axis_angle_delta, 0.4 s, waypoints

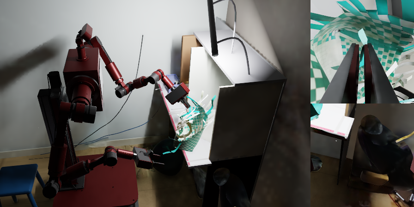R 389 -418 114, 92 0 -39, 11 -96 27, 92. L 639 -18 190, 60 -46 -65, 57 -32 75, 5. Camera 208 -1553 1291, 11 82 -56, 99 -14 0

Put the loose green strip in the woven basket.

right position: 0.0 0.2 0.1; rotation: -0.09 -0.99 0.10 0.1
left position: 0.1 -4.1 -4.7; rotation: -0.17 0.63 -0.75 12.7; gripper: 0.0
